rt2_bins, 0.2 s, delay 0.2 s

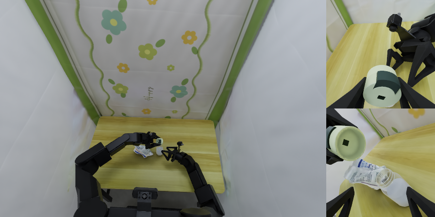R 466 -72 101, 47 87 -13, 64 -44 -64, 77. L 491 -27 177, 18 -86 -47, -98 -14 -13, 44. Camera -43 -70 1219, 62 2 -78, 4 -100 1

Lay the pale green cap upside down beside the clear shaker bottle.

0 130 127 135 143 152 131 64 130 131 132 100 127 137 255
